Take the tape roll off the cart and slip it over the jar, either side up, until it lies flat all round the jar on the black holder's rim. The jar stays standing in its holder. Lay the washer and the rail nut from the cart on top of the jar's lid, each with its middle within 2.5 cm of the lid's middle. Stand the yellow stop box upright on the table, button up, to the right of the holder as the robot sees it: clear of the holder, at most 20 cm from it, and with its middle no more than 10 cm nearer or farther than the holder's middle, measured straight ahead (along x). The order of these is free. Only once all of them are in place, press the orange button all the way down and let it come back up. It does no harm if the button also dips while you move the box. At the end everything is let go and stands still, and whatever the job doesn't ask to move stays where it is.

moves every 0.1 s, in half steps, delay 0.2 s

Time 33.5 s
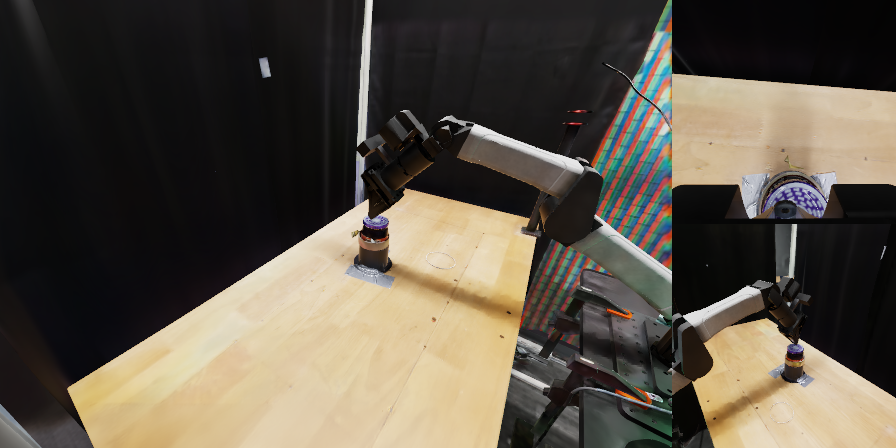C530 R525588403441573535551500586017

R496498499
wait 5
R499502497500500500514
R501506498500500500511
R501506498500500500509
R501506498
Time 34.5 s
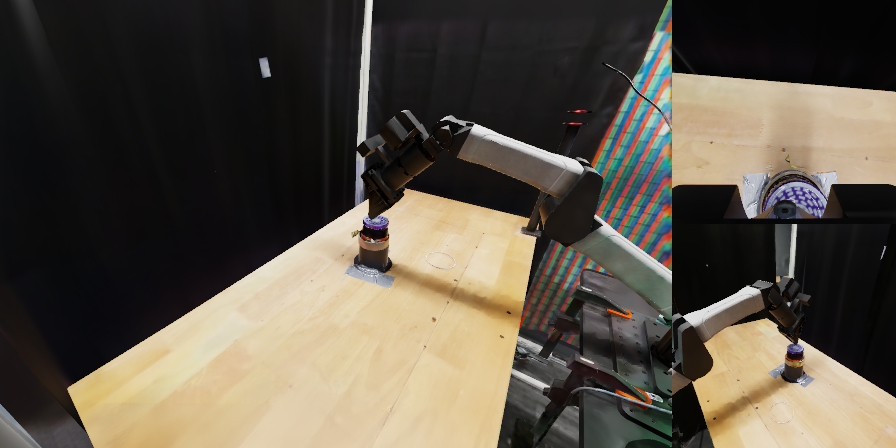C530 R525588403441573535550500586028

R501506498
R501506498
R511482493503500505500
R519460487504502508500
R541452471501506504500
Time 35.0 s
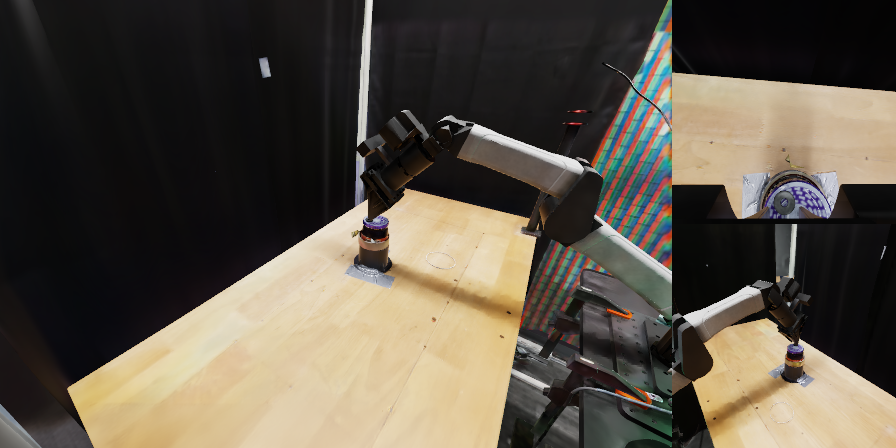C530 R525589403442573534550500586026

R557438457499510504500
R561446452493514502500
R558456449491518501500
R561462446490522497500
R565466445491524495500
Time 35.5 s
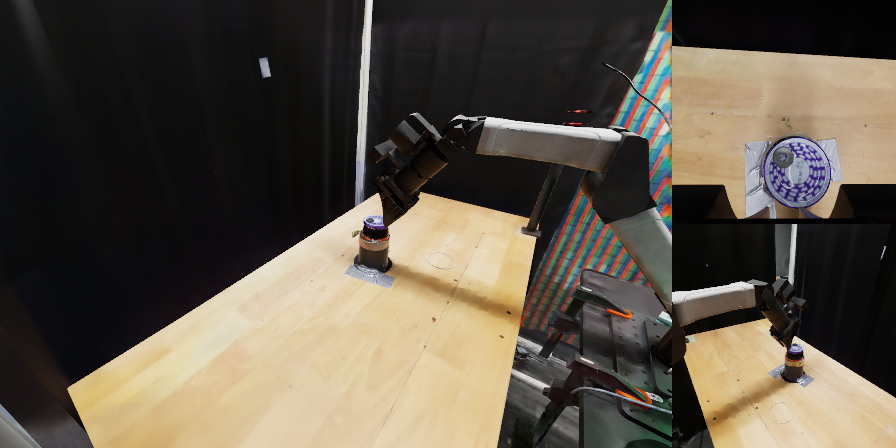C530 R538590394449581530554502584026

R575472442488524492500
R586478439487524488500
R588480440485524487500
R588484440485524487500
R589486438486524485500
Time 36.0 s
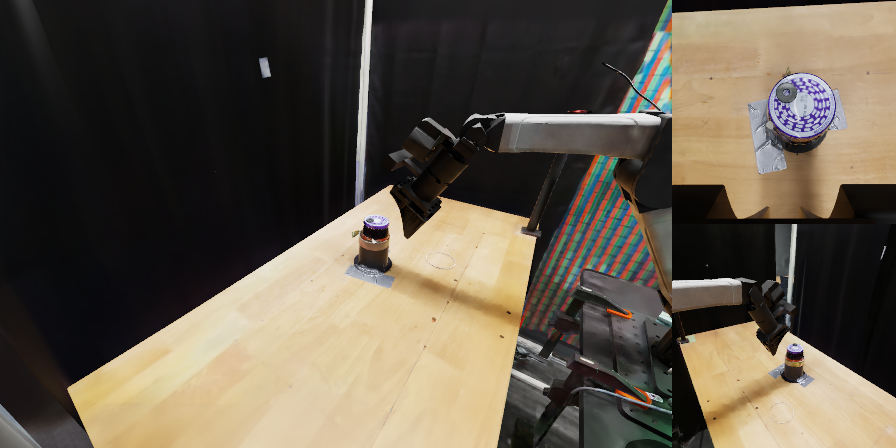C530 R548592385459587527562505578026

R589488436486524485500
R589488436486524485500
R589488436486524485500
R589490438486524485500
R587490437486524485500
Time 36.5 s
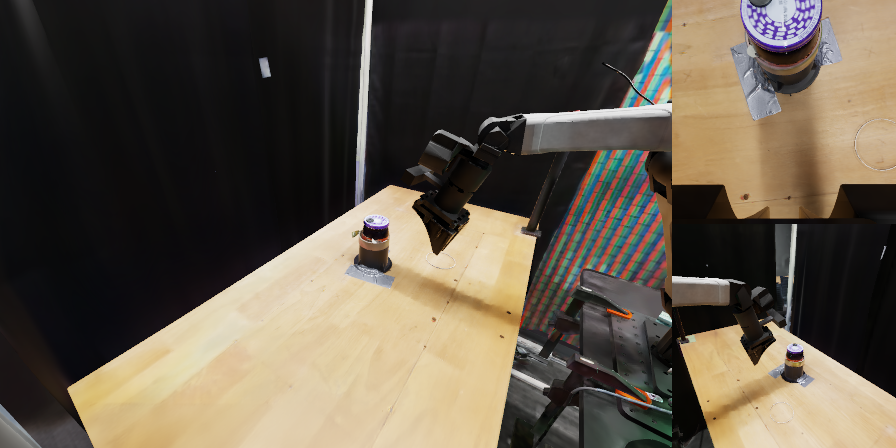C530 R563595373474595519571505570026

R587492435486524485500
R586494435484524484500
R584494432484524484500
R584496432483522486500
R583498430481522486500
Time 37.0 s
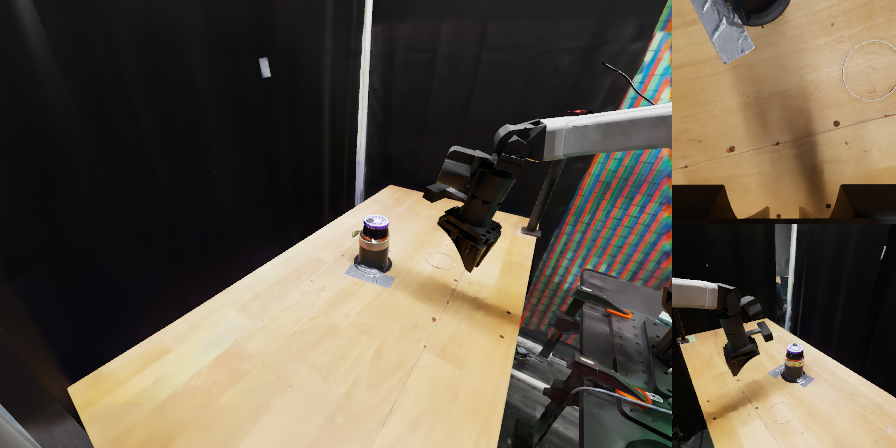C530 R577599363490599512580501560026

R584498428481522486500
R579498428481522488500
R579498428481522488500
R577498428481522488500
R577500430481522488500
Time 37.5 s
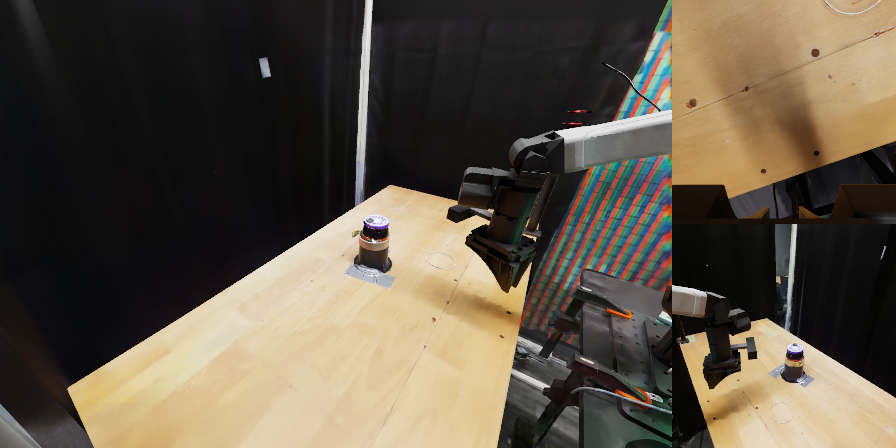C530 R593603351504600501586496551026

R577502430481522488500
R577504428481522486500
R575504429481522486500
R575504429481522486500
R574506431481522488500
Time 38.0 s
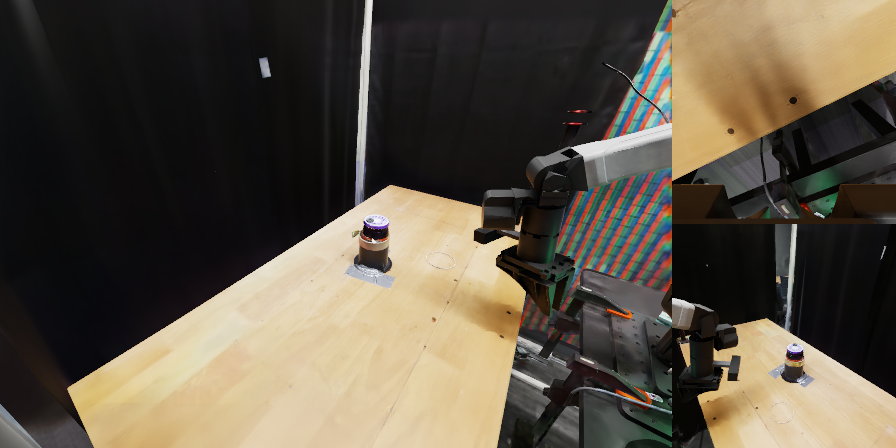C530 R608607338517598486591490541026

R574508431483522488500
R570512430484518491500
R565516432487516494500
R542510452492512498500
R532514460497512503500
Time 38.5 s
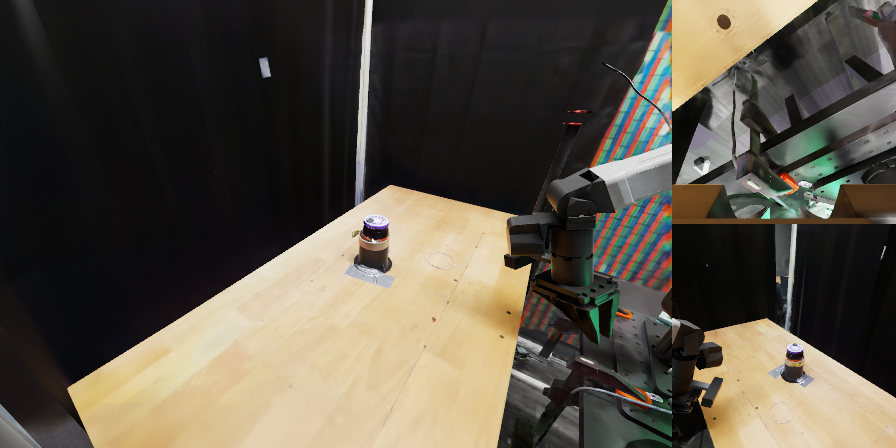C530 R622610327526593474593484534026

R523516465500510506500
R528520463500508506500
R517516474501508509500
R509516480503506511500
R503516482503506511500
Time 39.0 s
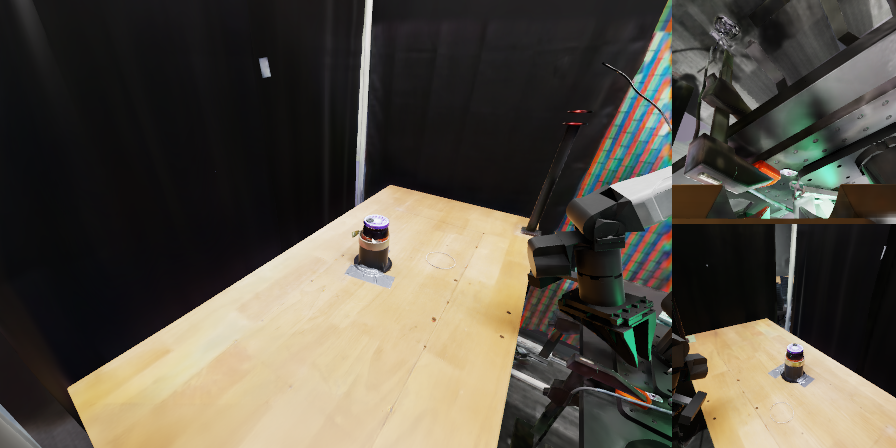C530 R630613320529591471593481531026

R506516481503504511500
R505514483503506511500
R505512485503506511500
R504512487503506511500
R504514487503504509500
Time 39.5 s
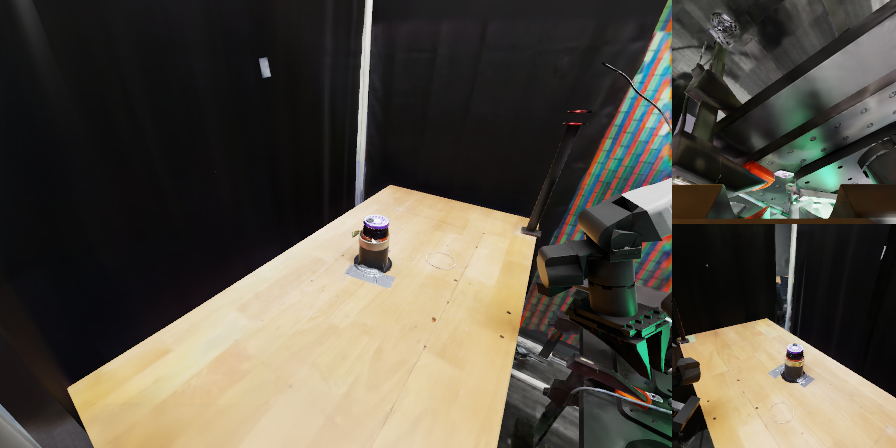C530 R633615317528592471593481531026

R504512487501504509500
R499510491501504509500
R495506494501504511500
R495504496503504511500
R495504496503504509500
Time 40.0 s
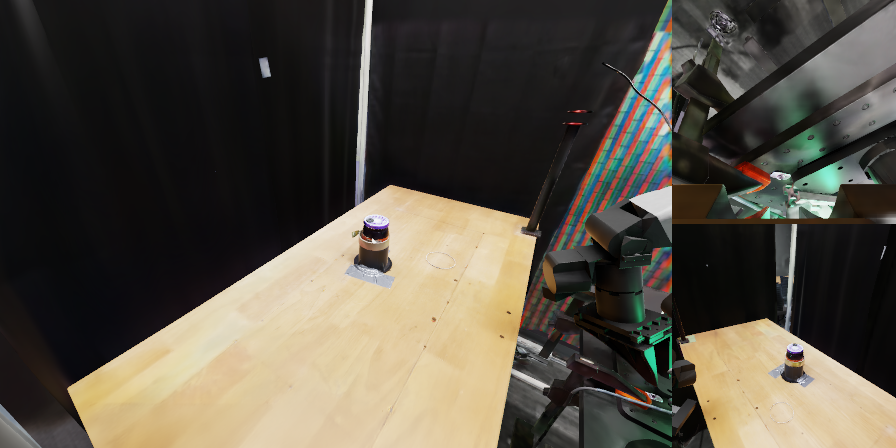C530 R634616316528591471593481531026

R497504497503504509500
R497504497502502507500
R499504497
R498502499
hold
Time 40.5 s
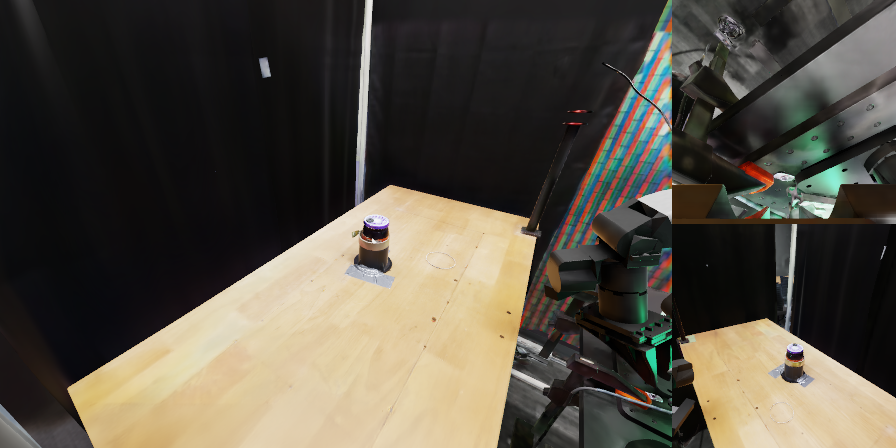C530 R633617315524593472594485529026

hold
hold
R504506493499512497493
R507512485499526496493
R511530478500530494487
R510542476502528494492
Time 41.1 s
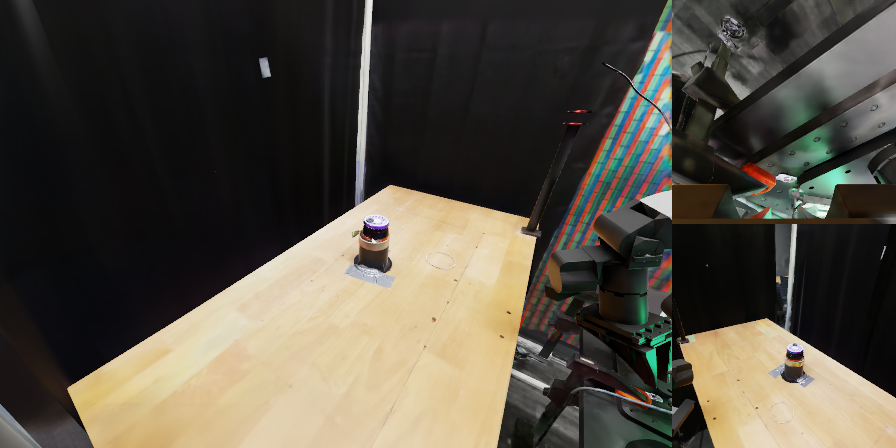C530 R634618314523593471595484525014

R501534484501520498495
R490518493501512503506
R482504498501508504500
R489500501
R496500501500502500506
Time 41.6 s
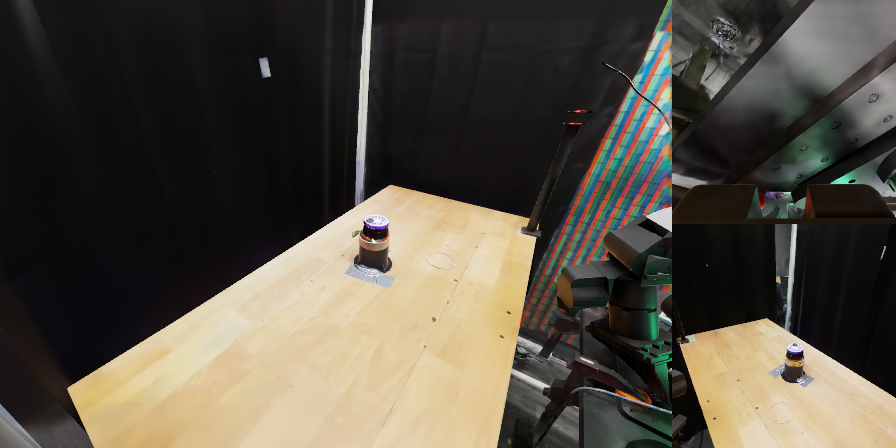C530 R636623311521592468597482514000

R497500501500500500505
R497502501500500500505
R498506499500500500505
R499510504500500500505
R501514504501500498505
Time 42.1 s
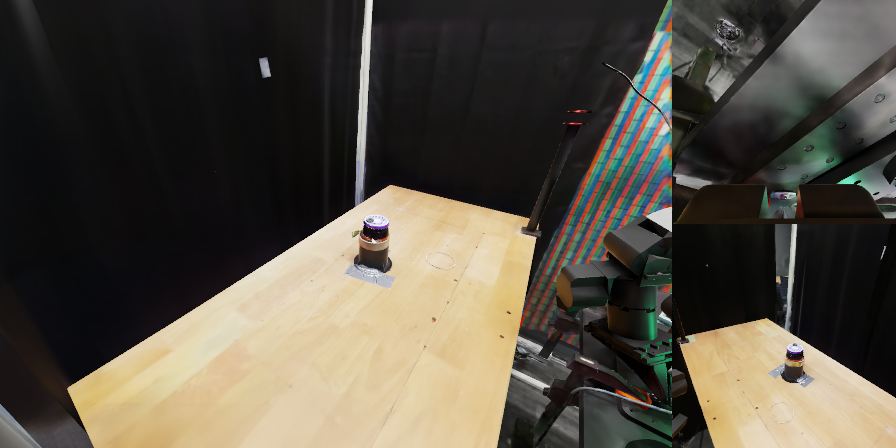C530 R635623311520593469598483513001

R503514509499500497505
R504516514499498496505
R503512524499498496505
R503508530499496496505
R503508539503494499505
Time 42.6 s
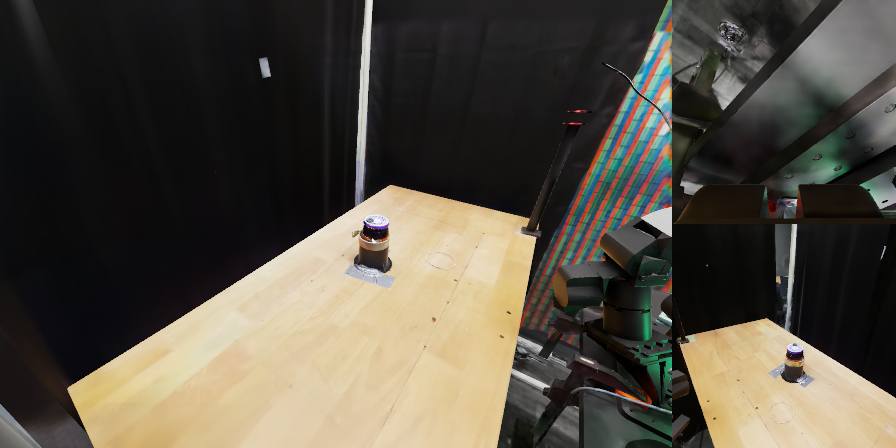C530 R634624312520592467598483511001

R498506546504492499505
R496506551508490500505
R495506555508490500505
R498504546511488499505
R501500536511488499505
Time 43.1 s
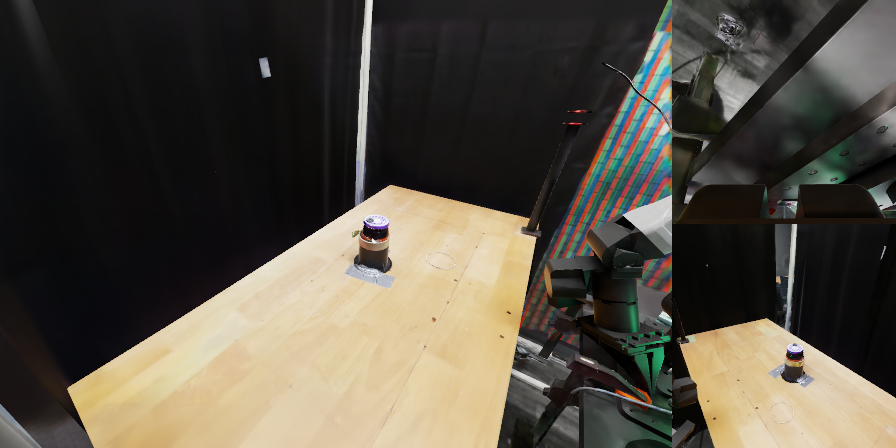C530 R633624316518591463598484509001

R502496528509488497505
R504492522509490497505
R503480524508492496505
R504468522506492495505
R504462520510478503505
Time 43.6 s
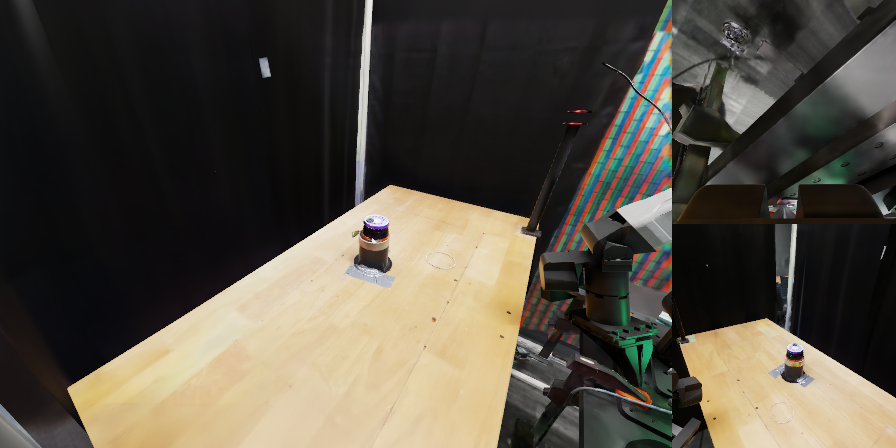C530 R632624319518592465598485511001

R507460519513466511505
R512462514517456514505
R515462513517450514505
R515464513517450512505
R514466517519450514505
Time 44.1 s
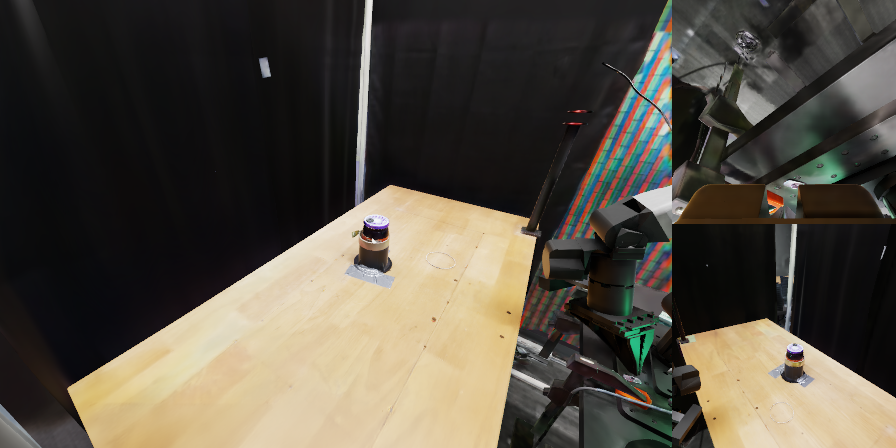C530 R631618321513596475596495528001

R514468517519452514505
R514468517519454512505
R512476516515466505505
R512484516511478499505
R512490516508486496505
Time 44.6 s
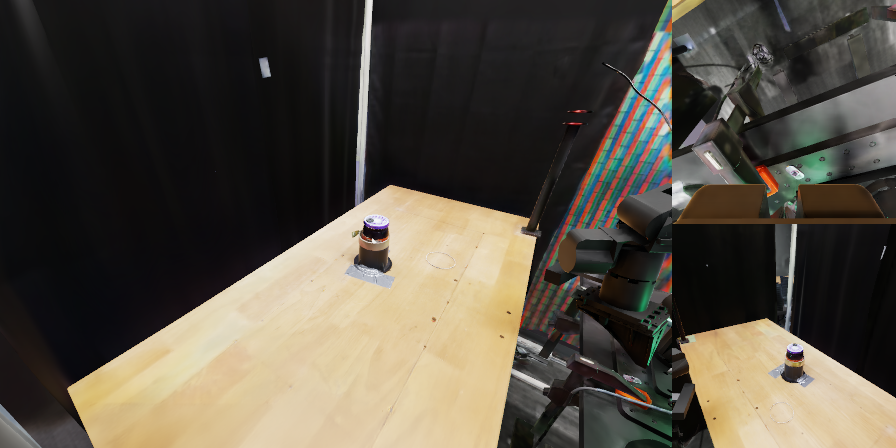C530 R631614321506599484587502550001

R512490514508490496505
R510490514508492496505
R508490513508494496505
R505492512505494497505
R504494508504496499505
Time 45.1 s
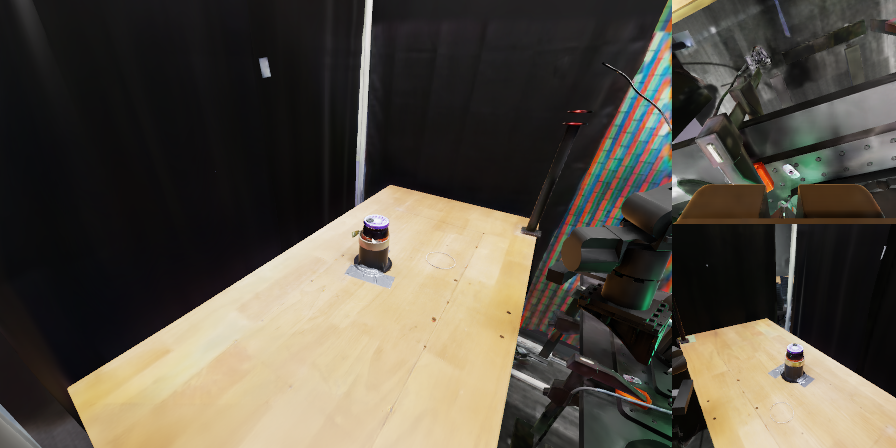C530 R632613322508599487585500553001

R503498503503498499505
R502498501501500498505
R500500500500500500505
R498500499499500502505
R498500499499500502505
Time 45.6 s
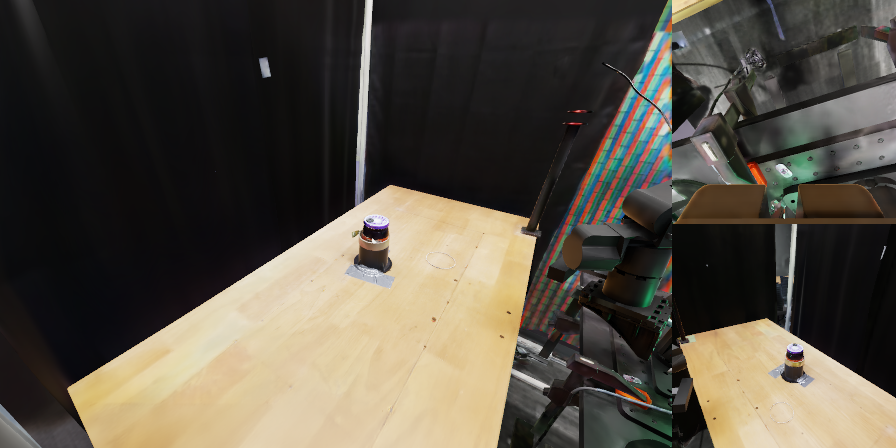C530 R633612323509599489584498555001

R498500499499500502505
R499522497499498502527
R500540494500494500527
R504544495498494499515
R506552494499494497500
R504550495498494499500
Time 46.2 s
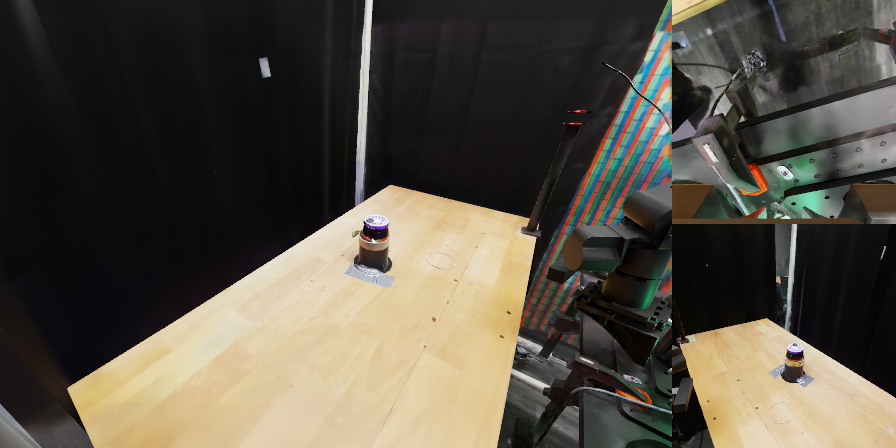C530 R633614323509599489582499557029

R502550494498494499500
R501544496
R501540496498496499500
R501534496
R504530495
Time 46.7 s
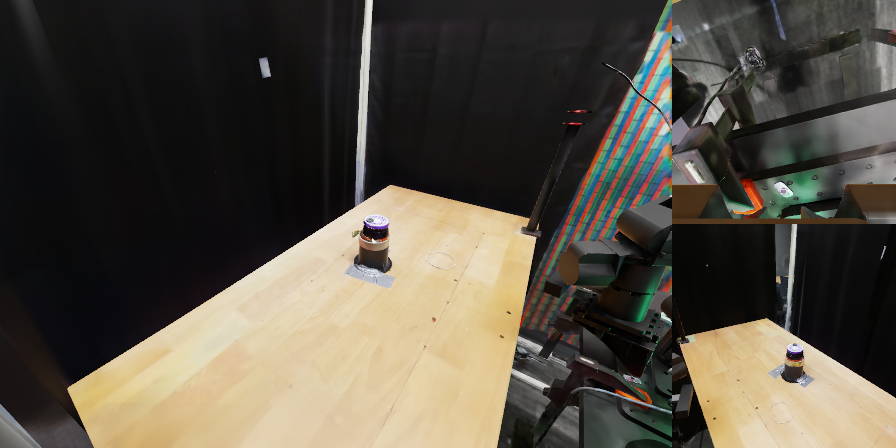C530 R633620322509599489581499559029

R506526495
R508526494
R508526494
R511526493
R511526493
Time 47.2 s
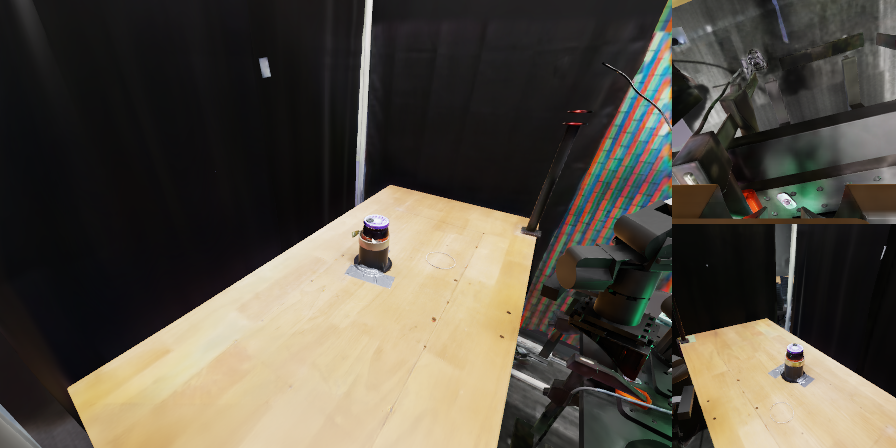C530 R632622322508599489580500560029

R511526493
R511526493
R510522495
R510520495
R510518495
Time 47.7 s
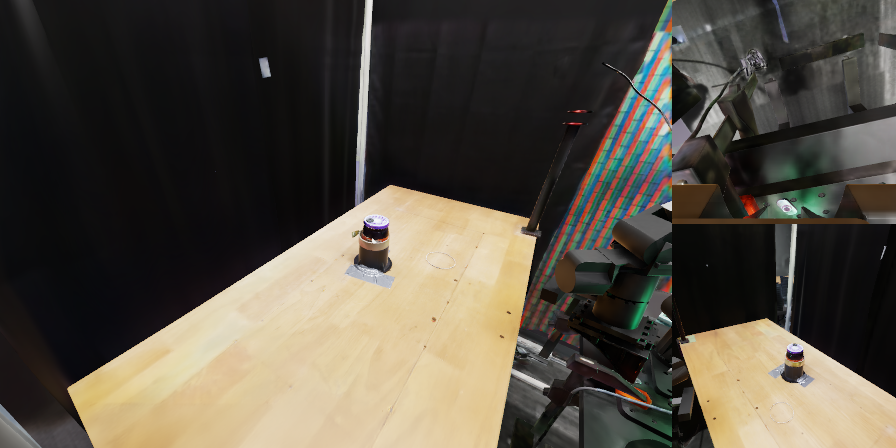C530 R633624322508599490580500560029

R510518495
R513518493
R510514495
R503508497
R503506497
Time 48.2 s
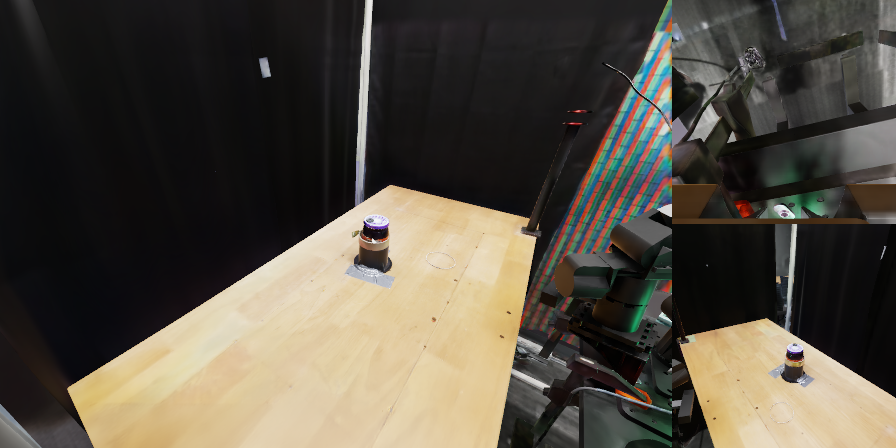C530 R634625322510599489580499560029

R503506497
R503506499
R503506499
R503506499
R503506499
R503506499
R503506499
R503506499
R503506499
R503506499500500500493
R503506499500500500493
R505506497501500498487
R504504499501500498489
R504504499501500498490
R506504500501500498493
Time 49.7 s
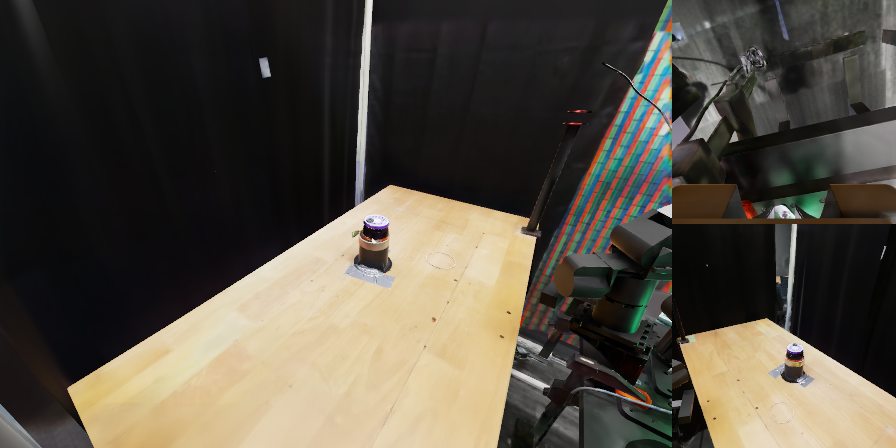C530 R633625322509599488580500560011

R504504499501500498495
R504504499501500498495
R504502499
R504502499
R501482503
R498462506
R489436515
R476412524504498501491
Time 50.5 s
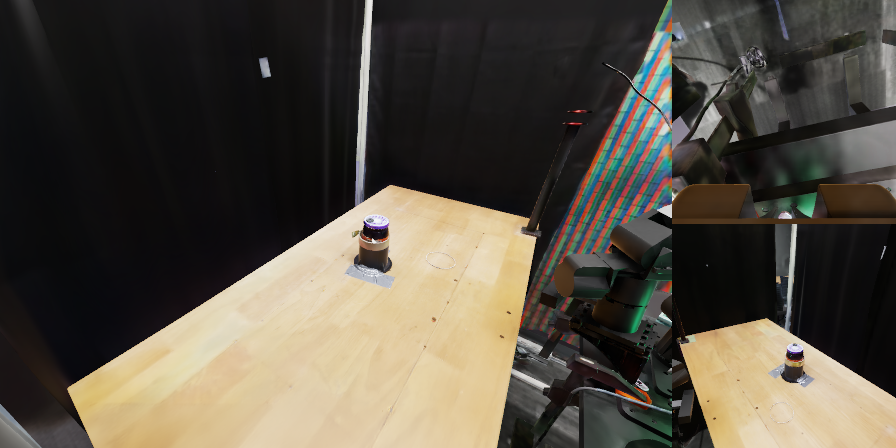C530 R633624322510599488580499560010

R459410537506496508491
R456418547510496509491
R457436556512494508491
R452448558514492509491
R447456563514490509491
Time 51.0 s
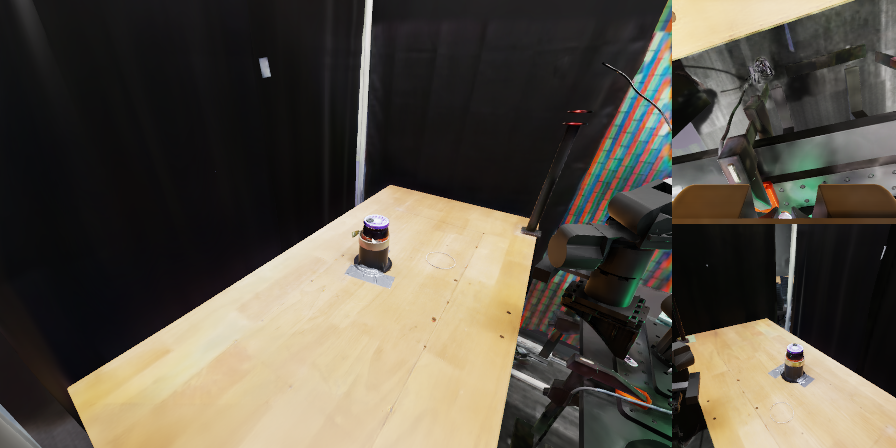C530 R623612328503600493579503561010

R442458566515490511491
R439458567517490514491
R435458568518490516491
R430458570517488518491
R425458573519490521491
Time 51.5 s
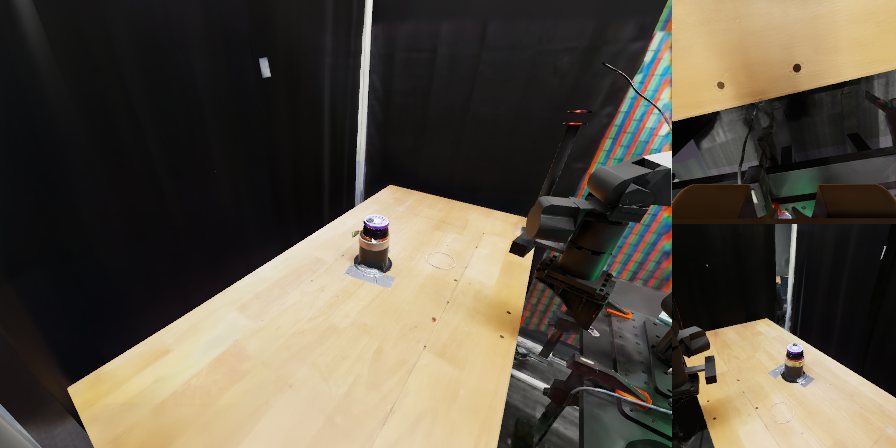C530 R613607338497600500575502566010

R420458575518490522491
R420458575520490523491
R420458575521490521491
R420458575521490521491
R421456578521490521491
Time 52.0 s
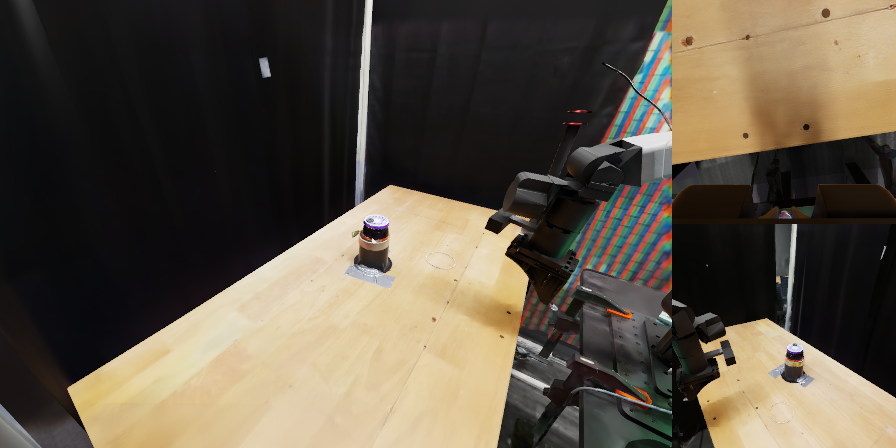C530 R601603348488599507572504570010

R421456578520492523491
R421454578520492523491
R421454578521492521491
R421454578521492521491
R421454578521492521491
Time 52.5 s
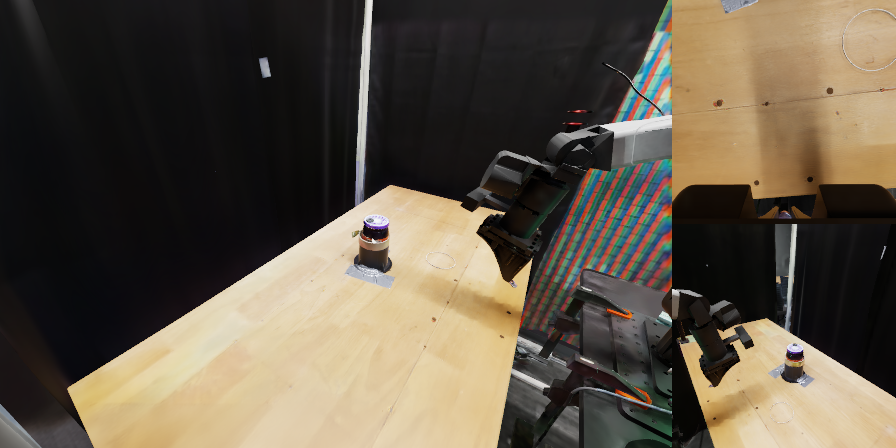C530 R585598361476596515567505574010

R423452578521492521491
R423452578521492521491
R425452579520492523491
R425452579521492521491
R425452579521492521491
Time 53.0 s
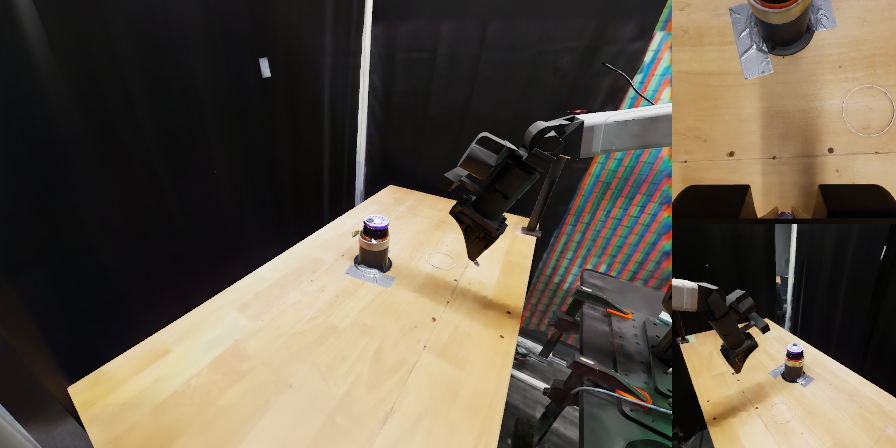C530 R571593372465591522562505578010

R423450578521492521491
R423450578520492523491
R425450577518492522491
R425450577518492522491
R426450575518490522491
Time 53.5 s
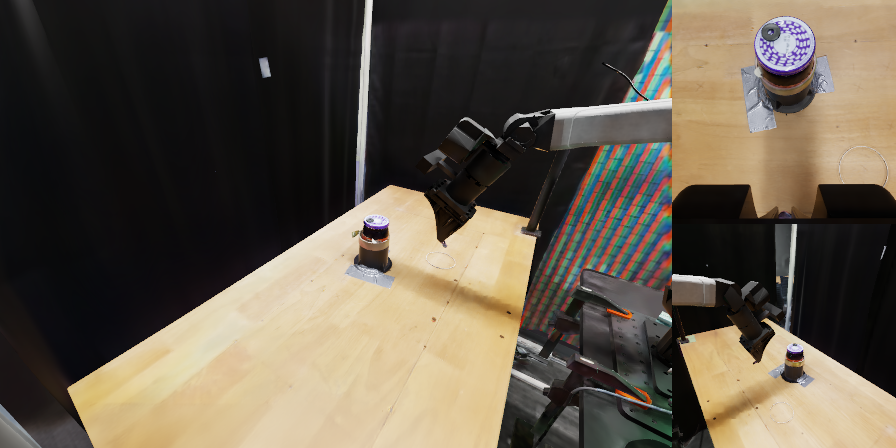C530 R558589384454584529558503581010

R427450573518490522491
R427450573518488522491
R425454571516488522491
R428458568515490519491
R448466551510492516491
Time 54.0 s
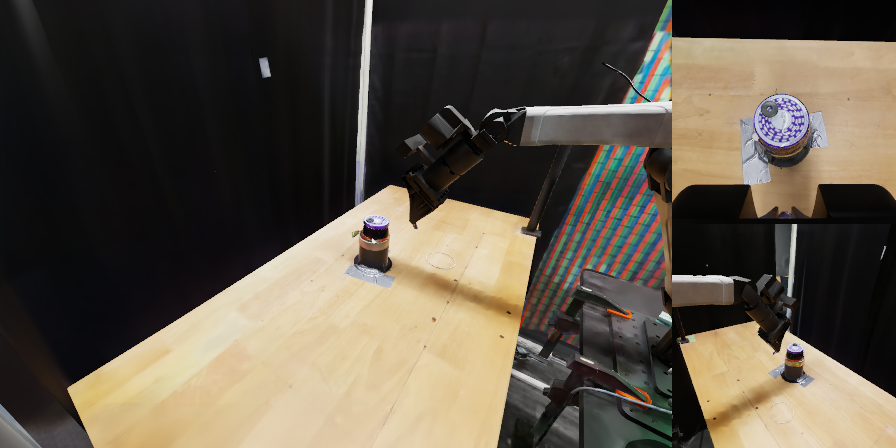C530 R544584396444575535554501584010

R460480542507492511491
R468490534505494506491
R468494536503494505491
R478498529
R489502522
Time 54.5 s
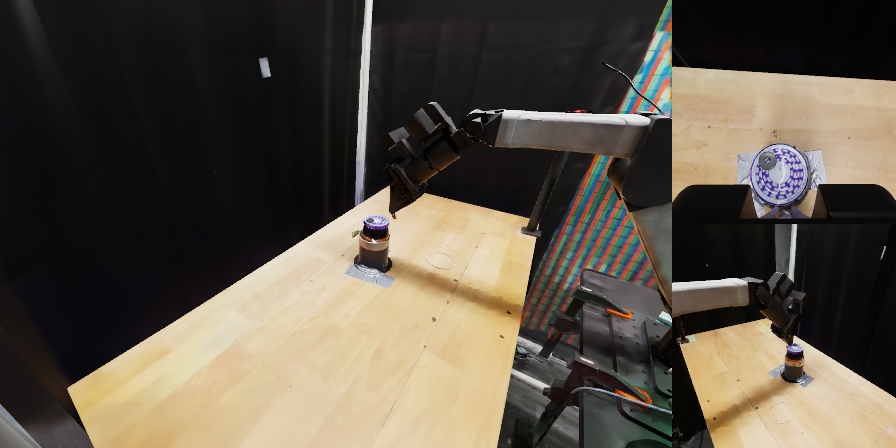C530 R535583402440571537552500586010

R497504516
R497502516497498497491
R497504516
R497504516
R503510511495498494491
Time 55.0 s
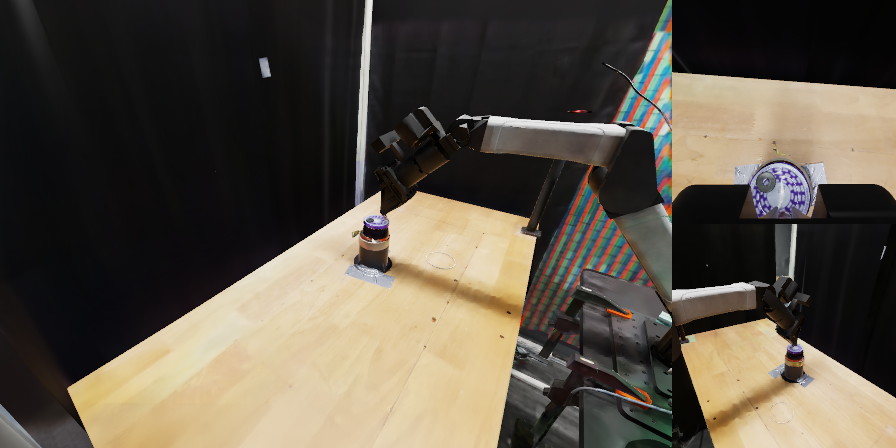C530 R531586405439570537551500586010

R505508512495498494491
R507502511
R513504506495498496491
R515502505495498496491
R515504505495498494491
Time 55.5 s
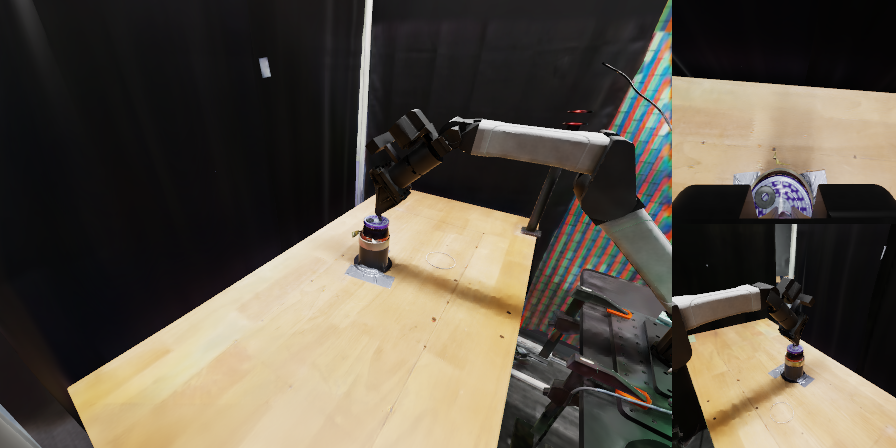C530 R529587406439571536551500586010

R515502505495498496491
R515502505495498496491
R513502506
R509502505
R504502501
hold
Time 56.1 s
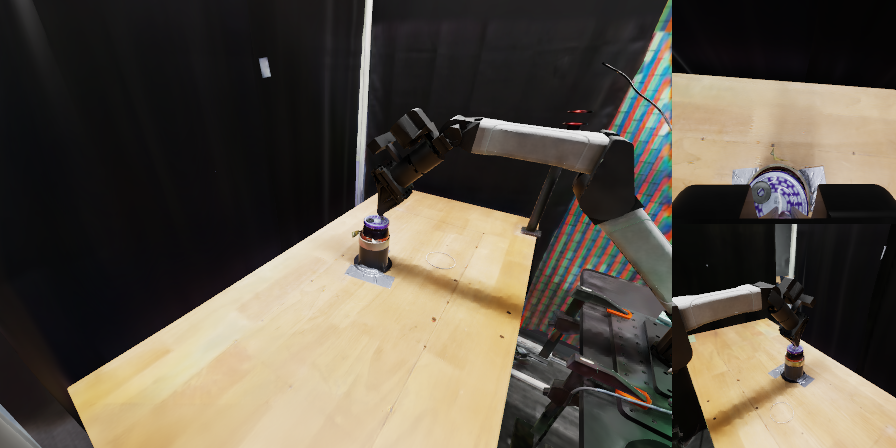C530 R531587407440572535551501586010

R497502497
R497500497
hold
hold
hold
hold
